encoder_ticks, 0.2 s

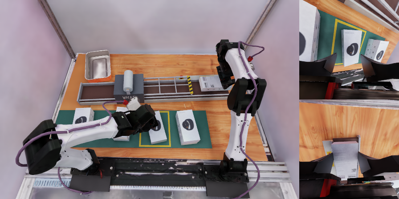R joints 1 135 128 -80 30 86, 465 -355 92, 2 -50 -86, -100 -7 1, 79. L joints -56 77 43 -23 -20 -72, 200 54 79, 56 -23 -80, 24 -87 42, 86. Camera -111 20 855, 50 4 -86, 5 -100 -2
2056,3588,3503,1135,2391,3023,79,1406,2922,2533,1787,1818,1227,86

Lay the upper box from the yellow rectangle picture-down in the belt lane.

2051,3580,3437,1199,2367,3018,67,1388,3009,2574,1792,1794,1226,86
